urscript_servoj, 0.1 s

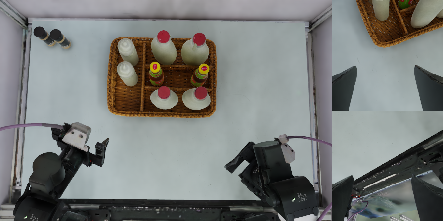R joints 15 78 86 -91 -1 56, 197 -220 222, 11 4 -99, -65 -75 -11, 84. L joints -15 63 67 -38 5 4, 310 212 266, 77 -31 -55, -37 -93 0, 84. Camera 302 1 1008, 11 0 -99, 1 -100 0
servoj([0.2675, 1.3649, 1.4935, -1.5890, -0.0177, 0.9831]) # right
rq_move(4) # right
servoj([-0.2575, 1.1046, 1.1707, -0.6647, 0.0930, 0.0753]) # left
rq_move(3) # left

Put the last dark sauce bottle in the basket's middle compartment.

halt
